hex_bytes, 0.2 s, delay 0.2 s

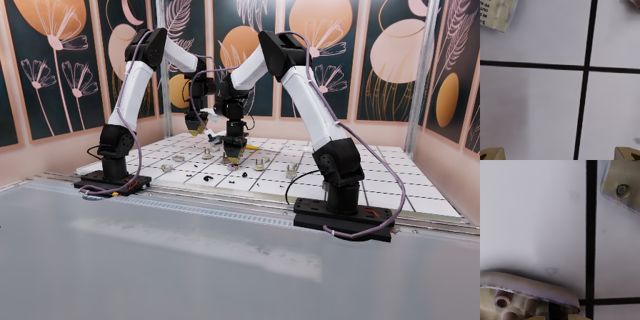R -16 267 921, 0 100 0, 35 0 94, 8. L -170 208 1113, 0 100 0, -26 0 -97, 41. Camera 295, 0 28 96, 100 0 0

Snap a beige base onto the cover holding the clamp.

8A386277277EA467BBEAD80080080080080080092A
